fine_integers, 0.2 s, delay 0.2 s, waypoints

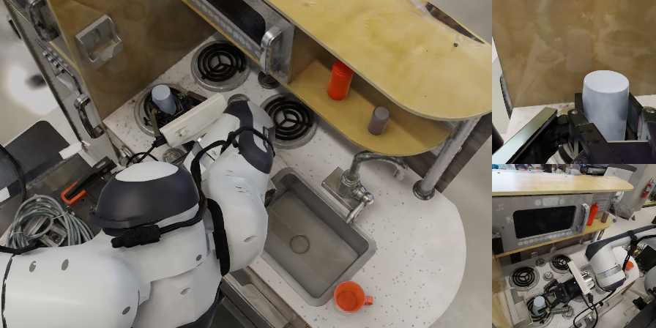R 545 249 59, 7 98 -21, 100 -8 -1, 43. Camera 229 -361 1155, 29 32 -90, 74 -67 0
54501,24923,5895,-14250,-13137,-11489,4317

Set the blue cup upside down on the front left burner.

54444,24866,5993,-14281,-13196,-11475,289
